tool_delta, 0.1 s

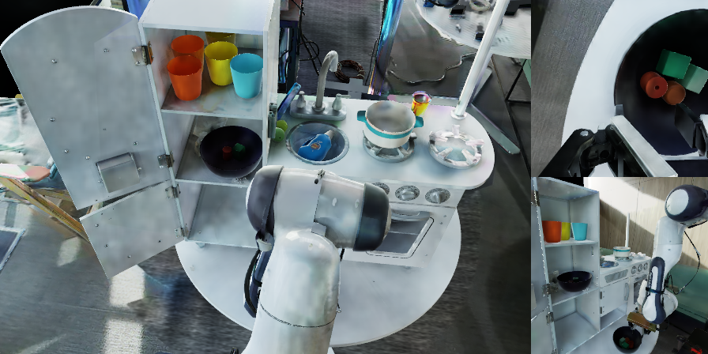R 99 1212 605, -2 99 11, -24 -12 96, 49. Camera 1320, 1 75 66, 100 -1 0

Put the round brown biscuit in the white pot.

R489525493506501491499
